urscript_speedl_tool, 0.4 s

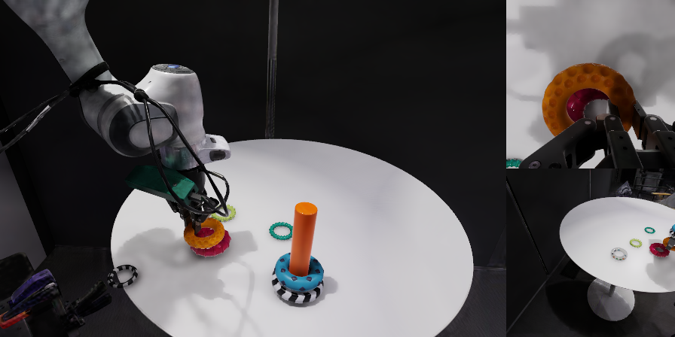R -133 467 578, 0 100 3, -88 -1 47, 18. Camera 542, 0 49 87, 100 0 0

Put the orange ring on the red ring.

speedl(in_tool([-0.041, 0.014, 0.065, 0.00, -0.01, -0.06]), a=5)
rq_move(255)
